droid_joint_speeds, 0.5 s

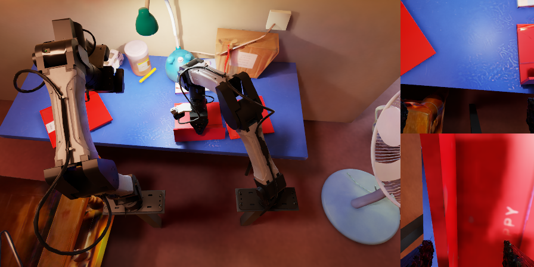R joints 34 133 106 -84 -11 -61, 279 -2 41, -40 -3 -92, 91 3 -40, 56. L joints 12 78 98 -85 7 10, 274 271 309, 43 -2 -90, -1 -100 2, 94. Camera -197 2 884, 47 -1 -88, -2 -100 0

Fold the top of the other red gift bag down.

[-0.05, 0.20, 0.26, -0.04, 0.01, -0.03, 0.06, 0.00, 0.00, 0.00, 0.00, 0.00, 0.00, 0.00]
